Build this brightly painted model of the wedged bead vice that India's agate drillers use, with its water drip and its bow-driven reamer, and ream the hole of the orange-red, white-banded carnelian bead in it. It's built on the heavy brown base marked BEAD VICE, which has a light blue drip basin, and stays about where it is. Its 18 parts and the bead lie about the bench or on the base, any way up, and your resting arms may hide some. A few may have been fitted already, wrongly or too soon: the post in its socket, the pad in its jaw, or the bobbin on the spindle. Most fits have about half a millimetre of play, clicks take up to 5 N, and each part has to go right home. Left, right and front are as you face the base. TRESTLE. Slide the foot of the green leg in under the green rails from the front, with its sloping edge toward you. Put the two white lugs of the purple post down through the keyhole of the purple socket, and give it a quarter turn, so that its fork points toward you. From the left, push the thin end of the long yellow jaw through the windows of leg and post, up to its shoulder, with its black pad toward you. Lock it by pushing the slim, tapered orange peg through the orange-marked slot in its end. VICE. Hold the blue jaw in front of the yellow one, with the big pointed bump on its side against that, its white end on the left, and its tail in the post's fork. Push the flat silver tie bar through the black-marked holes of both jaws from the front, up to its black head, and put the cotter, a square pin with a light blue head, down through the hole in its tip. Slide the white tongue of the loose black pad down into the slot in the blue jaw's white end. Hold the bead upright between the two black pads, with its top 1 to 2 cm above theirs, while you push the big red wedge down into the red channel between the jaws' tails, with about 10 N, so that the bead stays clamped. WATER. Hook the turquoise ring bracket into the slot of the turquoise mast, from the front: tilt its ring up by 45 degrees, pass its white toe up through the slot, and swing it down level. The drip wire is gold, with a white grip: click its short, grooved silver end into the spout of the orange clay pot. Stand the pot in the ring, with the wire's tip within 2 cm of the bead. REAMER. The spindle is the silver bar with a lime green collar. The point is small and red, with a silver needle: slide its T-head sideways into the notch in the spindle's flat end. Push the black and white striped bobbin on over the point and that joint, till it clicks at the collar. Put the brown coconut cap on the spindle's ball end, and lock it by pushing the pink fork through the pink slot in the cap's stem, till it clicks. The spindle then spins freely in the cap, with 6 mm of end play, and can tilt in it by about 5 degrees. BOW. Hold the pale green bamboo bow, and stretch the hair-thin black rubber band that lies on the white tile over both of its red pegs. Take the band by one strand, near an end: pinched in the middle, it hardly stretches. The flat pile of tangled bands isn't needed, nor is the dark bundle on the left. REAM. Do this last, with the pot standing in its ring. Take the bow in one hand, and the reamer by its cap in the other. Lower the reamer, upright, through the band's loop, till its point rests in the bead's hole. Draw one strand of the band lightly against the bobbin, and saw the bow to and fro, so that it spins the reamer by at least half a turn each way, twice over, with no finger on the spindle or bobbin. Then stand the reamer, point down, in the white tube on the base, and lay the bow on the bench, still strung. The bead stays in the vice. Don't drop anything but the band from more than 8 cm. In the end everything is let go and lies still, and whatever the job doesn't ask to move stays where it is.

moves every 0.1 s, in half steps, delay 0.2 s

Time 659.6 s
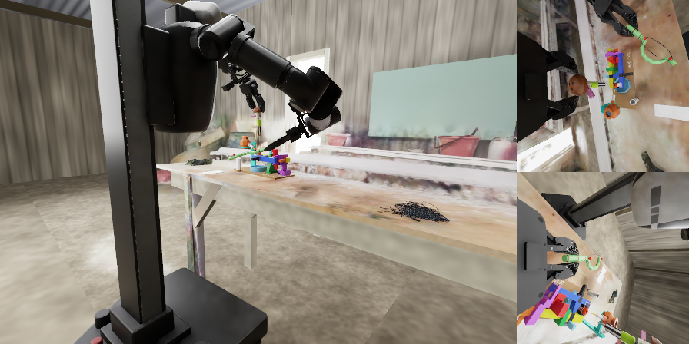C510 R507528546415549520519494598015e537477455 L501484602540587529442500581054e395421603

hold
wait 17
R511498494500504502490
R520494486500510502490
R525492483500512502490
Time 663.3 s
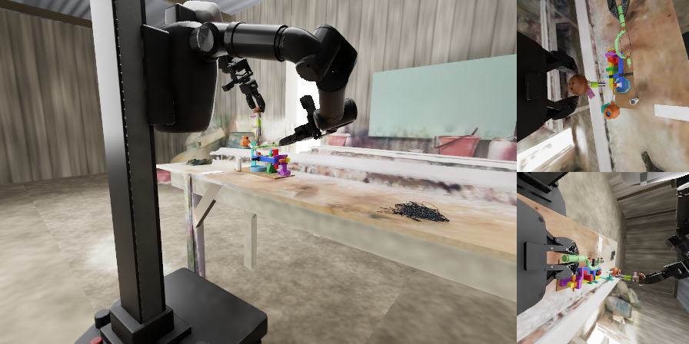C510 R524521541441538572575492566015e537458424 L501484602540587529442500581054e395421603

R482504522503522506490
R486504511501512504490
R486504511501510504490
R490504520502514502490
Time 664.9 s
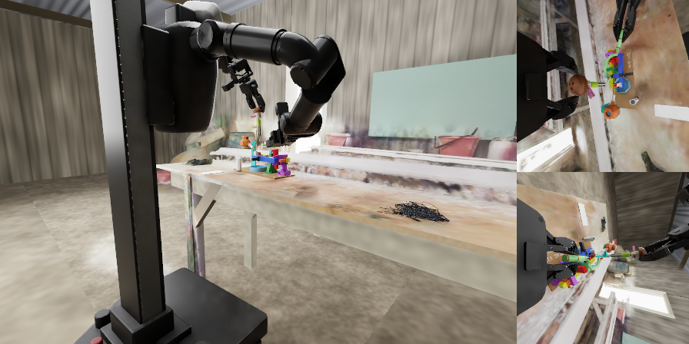C510 R514524559478530593597496524015e534464423 L501484602540587529442500581054e395421603

R478500526502510502490
R480500524502510502490
R478502524503508504490
R480502524503508504490
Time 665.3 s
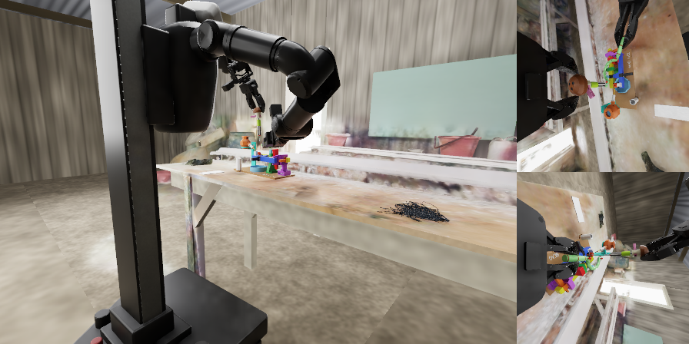C510 R511525564485529594599497517015e532470424 L501484602540587529442501581054e395421603

R484502521502508502490
R483500519
R483502517500504502490
R485500517502506502490
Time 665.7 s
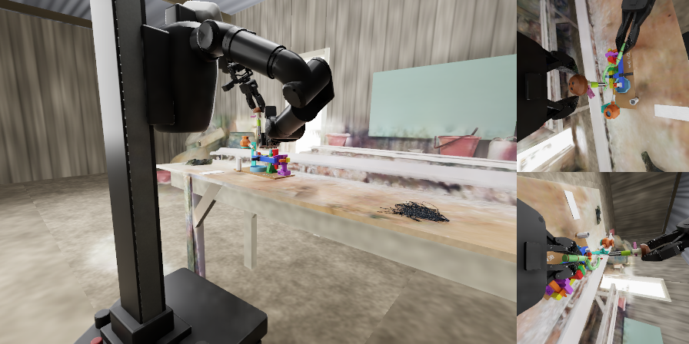C510 R508526568490528595599498511015e530475427 L501484602540587529442501581054e395421603

R485500515
R486502513500502502490
R490502512
R490500512500504500490
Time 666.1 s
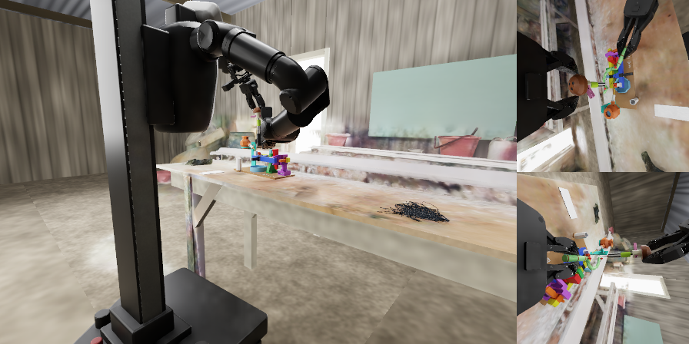C510 R505527571493527596600499508015e528479429 L501484602540587529442501581054e395421603

R492500512
R488500510
R492500510502502502490
R493502507
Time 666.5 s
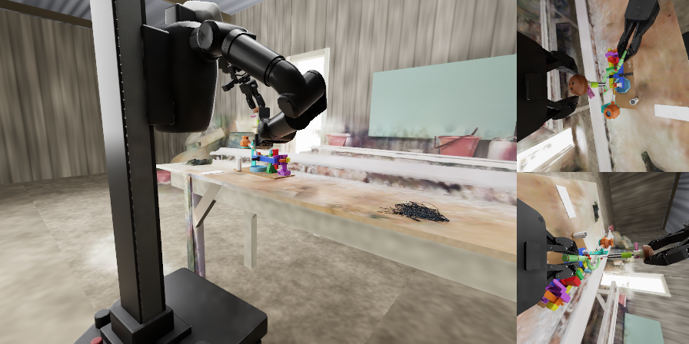C510 R503527573495528596600499506015e527482431 L501484602540587529442501581054e395421603

R493502507
R493502507500502500490
R493502507
R491500508500502500490
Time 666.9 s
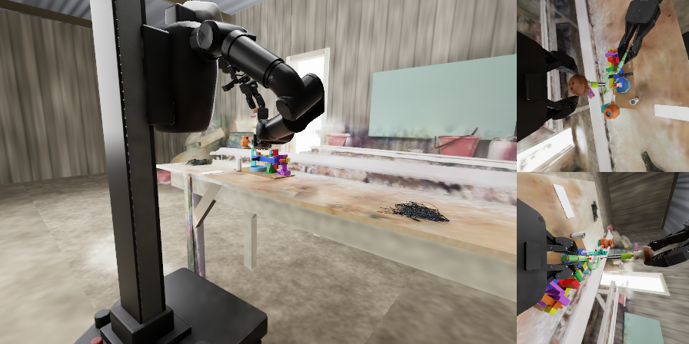C510 R502528575496527596600500504015e526484432 L501484602540587529442501581054e395421603

R493500507
R492498510502502502490
R494498509
R493500507
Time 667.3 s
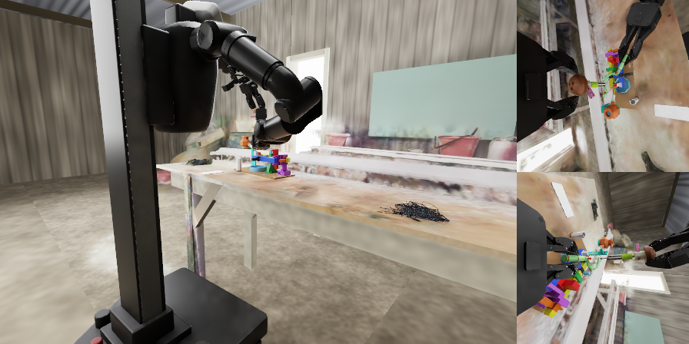C510 R501528576498527596600499503015e526485433 L501484602540587529442501581054e395421603

R495502505500502500490
R496502503
hold
hold
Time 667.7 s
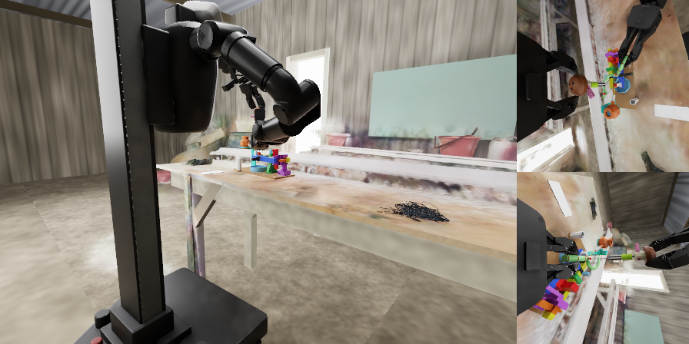C510 R501528577499527596600500501015e525486434 L501484602540587529442501581054e395421603

hold
L503516504499500504490
L505534507494500509490
L503542506495500507490
L501536504
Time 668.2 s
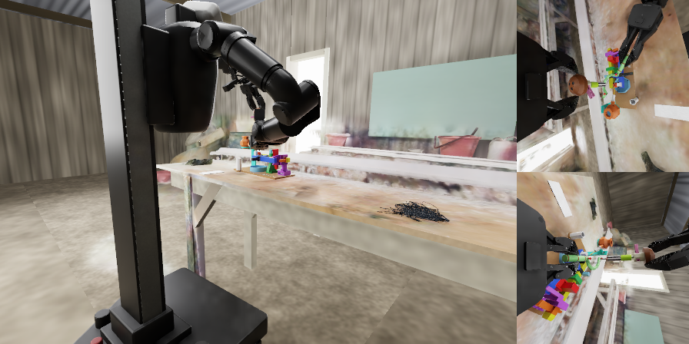C510 R500528577499527596600500501015e524487434 L502486603539588528442500581054e396421602

L498530498
L498518498
L498514500
L498512502
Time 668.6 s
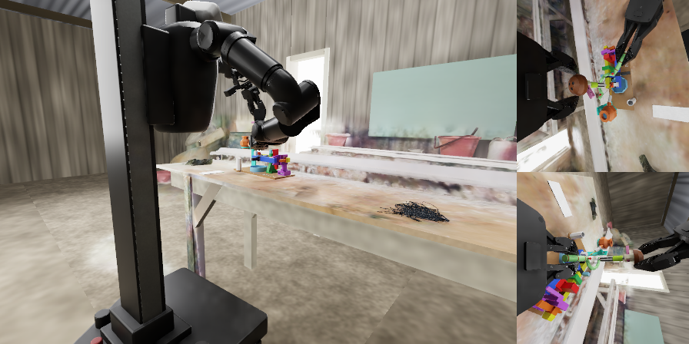C510 R500528577499527596600500501016e524487434 L502493603537589527442500581054e398424603

L498514500
L498514502
L498514500
L498514500
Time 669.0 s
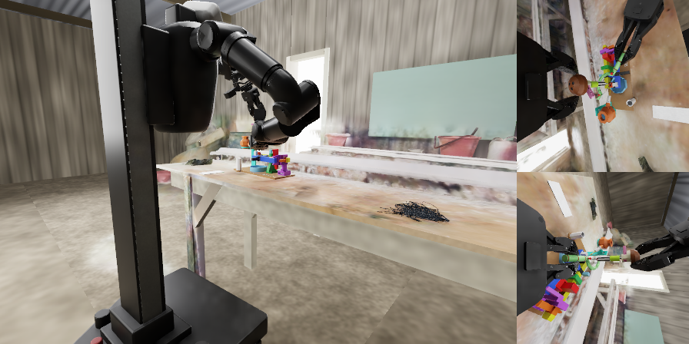C510 R500528577499527596600500501016e524487434 L502495603537589527442500581054e398425603

L498512500
L498508500
hold
hold
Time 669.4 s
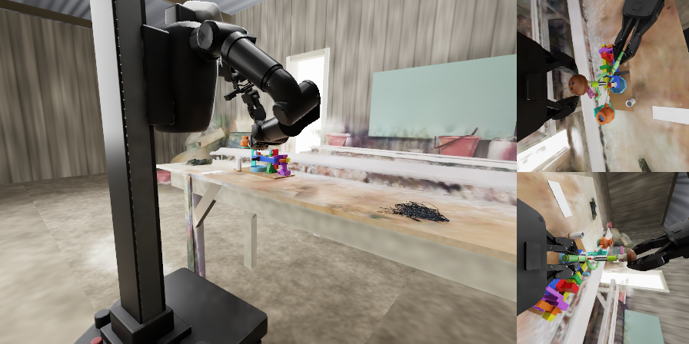C510 R500528577499527596600500501016e524487434 L502497603537589527442500581054e398426603

hold
hold
hold
hold
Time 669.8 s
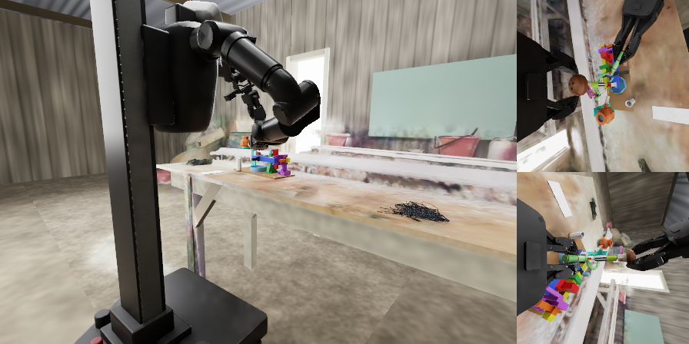C510 R500528577499527596600500501016e524487434 L502498603537589527441500581054e398426603

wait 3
L498502500
L494506501
L494508501
L494510501
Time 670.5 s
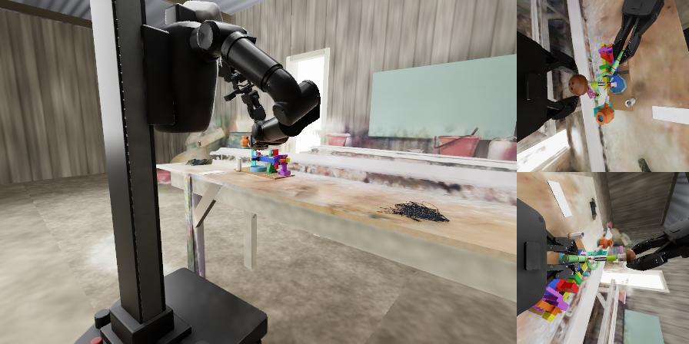C510 R500528577499527596600500501016e524487434 L502498603537589527441500581054e398426603

L498510498
L498510498
L500510498
L500510500
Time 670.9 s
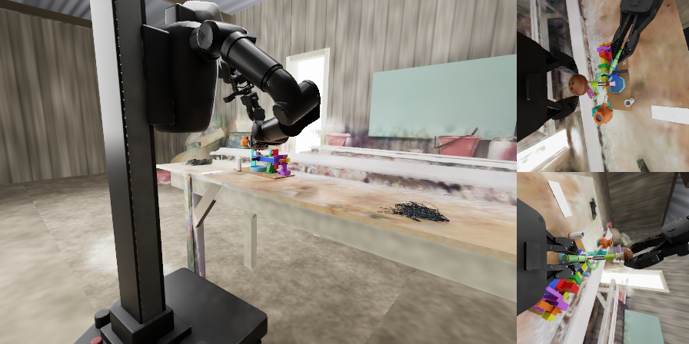C510 R500528577499527596600500501016e524487434 L501500603537589527441500581054e397427603

L500508500
hold
hold
hold
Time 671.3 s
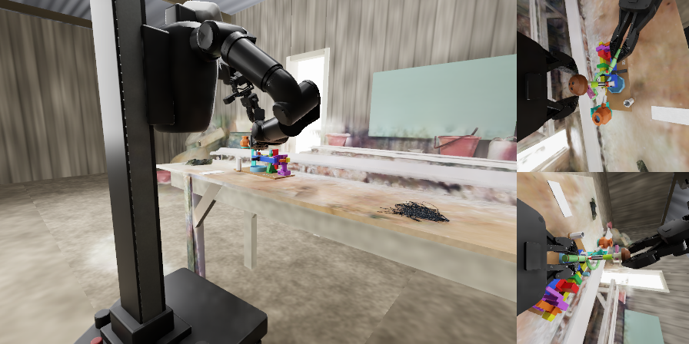C510 R500528577499527596600500501016e524487434 L501501603537589527441500581054e397428603

hold
L502504500
L504510499500500502490
L504514499
L504514499
L502512500
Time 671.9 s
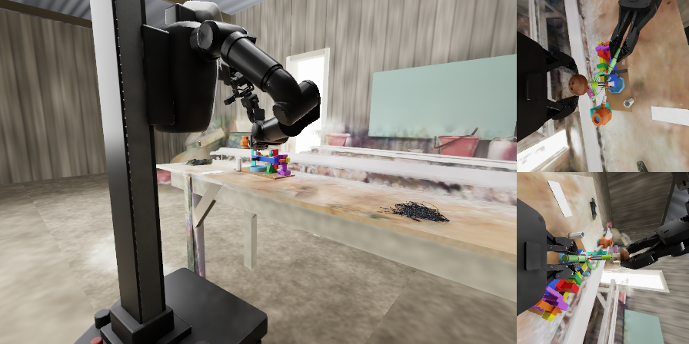C510 R500528577499527596600500501016e524487434 L501503603537589527441500581054e398428603

L500512500
L500510500
L500510500
L500510500
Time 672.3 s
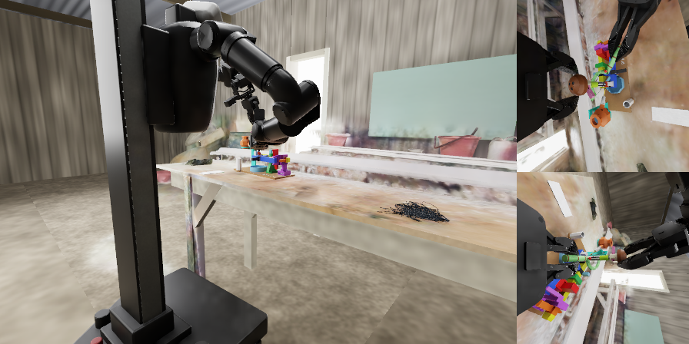C510 R500528577499527596600500501016e524487434 L502505603536589527441500581054e399429603

L500508498
L500504498
hold
hold
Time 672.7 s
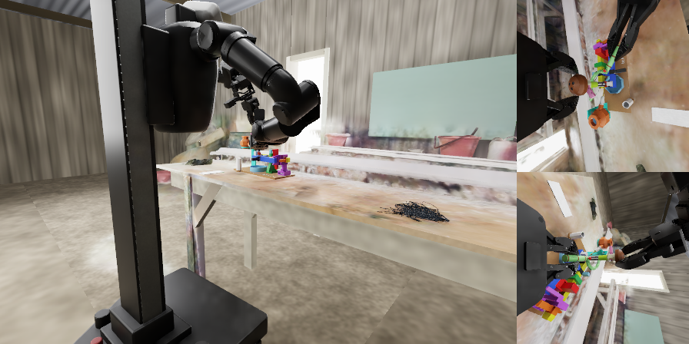C510 R500528577499527596600500501015e524487434 L502507603536589527441500581054e399430603

hold
R501500496
R502498489
R503500485
R502500489
R505500493
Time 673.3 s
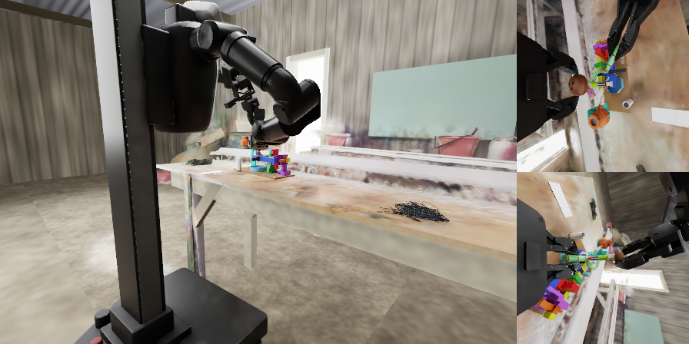C510 R500528576499527596600500501015e525486433 L502507603536589527441500581054e399430603

R509500494
R511500494
R509502494
R507502493
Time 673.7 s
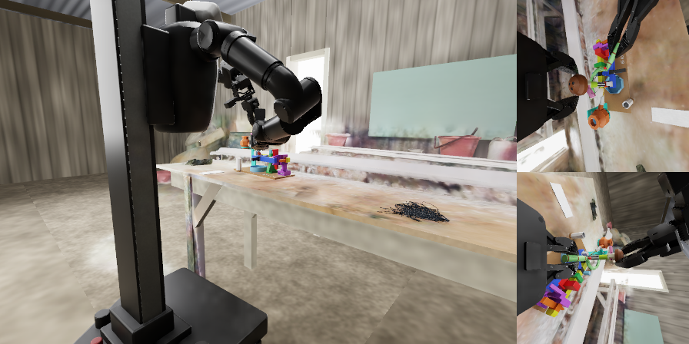C510 R501528575499526596600500501015e525485432 L502507603536589527441500581054e399430603

R506502491
R504502491
R504502491
R504500491
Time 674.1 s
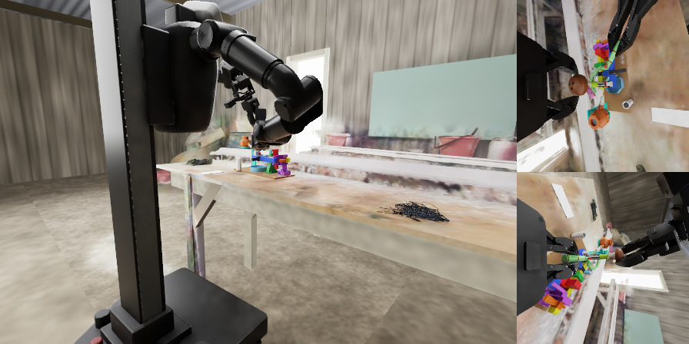C510 R501528573498526596600500502016e525484431 L502507603536589527441500581054e399430603

R504500491
R504500491
R504500491
R505500493
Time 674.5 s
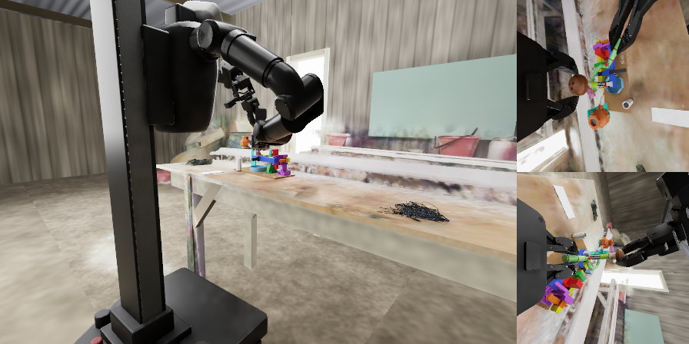C510 R502528572498527596600500502016e526483430 L502507603536589527441500581054e399430603

R505500495
R504500497
hold
hold
